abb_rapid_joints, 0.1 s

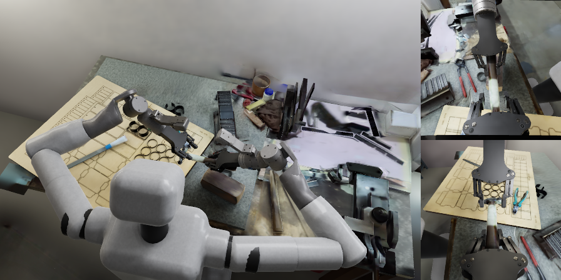R joints 59 76 -55 -122 62 34 46, 336 -76 178, 12 83 -55, 99 -15 -1, 25. L joints -89 48 78 -105 -58 37 -60, 351 -7 195, -14 -76 -64, -98 19 0, 43. Camera -220 -187 1194, 53 10 -84, 20 -98 0
T_ROB_R: MoveAbsJ [58.6,76.0,-55.0,-122.0,62.1,33.5,45.8], vmax, fine, tool0;
T_ROB_R: g_MoveTo 24.9;
T_ROB_L: MoveAbsJ [-89.2,48.5,77.7,-104.7,-58.4,37.0,-59.6], vmax, fine, tool0;
T_ROB_L: g_MoveTo 42.7;

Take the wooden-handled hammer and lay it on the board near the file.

T_ROB_R: g_MoveTo 0.0;
T_ROB_L: MoveAbsJ [-88.0,48.7,78.3,-105.1,-57.8,36.1,-58.7], vmax, fine, tool0;
T_ROB_L: g_MoveTo 43.1;
